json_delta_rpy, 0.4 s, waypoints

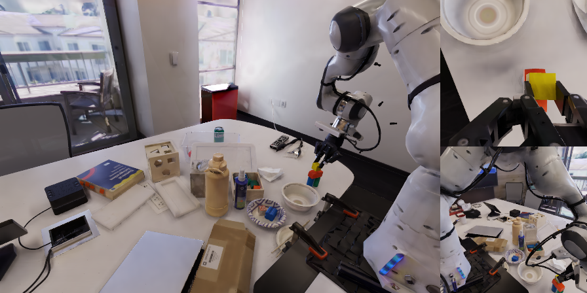R 357 -369 127, 15 41 -90, 93 -37 -2, 29. Camera 50 533 655, 65 -60 -47, -67 -74 2

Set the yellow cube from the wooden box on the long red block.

{"arm": {"position": {"x": -0.6, "y": -3.2, "z": -9.3}, "rotation": {"roll": 0.0, "pitch": -0.6, "yaw": 1.0}, "grip": 0.68}}
